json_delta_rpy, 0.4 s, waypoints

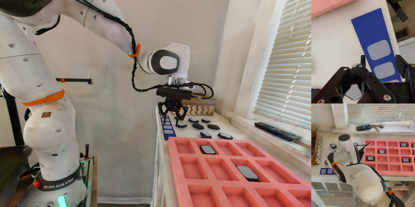R 442 -2 47, -2 1 -100, -75 66 2, 54. Camera 150 -474 286, 39 89 -26, 92 -38 7

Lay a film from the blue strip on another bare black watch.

{"arm": {"position": {"x": -5.6, "y": -0.3, "z": -35.5}, "rotation": {"roll": -0.6, "pitch": -1.1, "yaw": 22.4}}}
